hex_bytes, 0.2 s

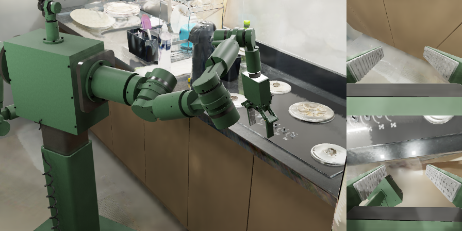R 296 756 1346, 20 97 10, 46 0 -89, 85. L -479 1140 2212, 39 65 65, 87 -1 -50, 85. Base. Camera 855, 0 46 89, 100 0 0

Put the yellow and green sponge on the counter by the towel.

8008008008008008000008008008008008008000008737C7835
